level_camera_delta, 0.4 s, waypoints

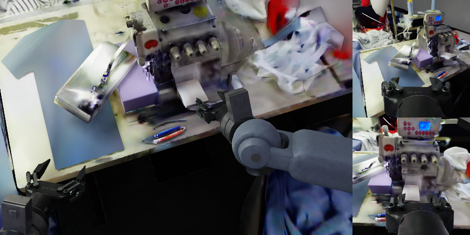R 81 975 558, -26 64 73, 94 0 34, 55. L -244 919 352, 16 54 83, 98 0 -19, 81. Camera 1150, 0 89 46, 100 0 0

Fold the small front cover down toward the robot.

R518455466506496503527 L500500500500500500501
